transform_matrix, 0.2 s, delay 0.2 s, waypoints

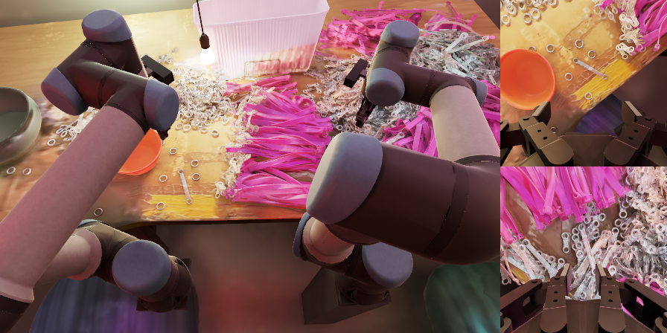R 418 -319 214, 0 0 -100, 80 -60 0, 30. L 331 272 315, -1 0 -100, -67 -74 1, 85. Camera -172 20 942, 51 0 -86, -3 -100 -2
right matrix: 0.599 0.800 -0.005 0.418 0.800 -0.599 0.001 -0.319 -0.002 -0.004 -1.000 0.214; gripper: 0.030
left matrix: 0.739 -0.674 -0.010 0.331 -0.674 -0.739 -0.003 0.272 -0.006 0.009 -1.000 0.315; gripper: 0.085

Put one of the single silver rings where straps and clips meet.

right matrix: 0.632 0.775 0.000 0.418 0.775 -0.632 0.002 -0.338 0.001 -0.002 -1.000 0.222
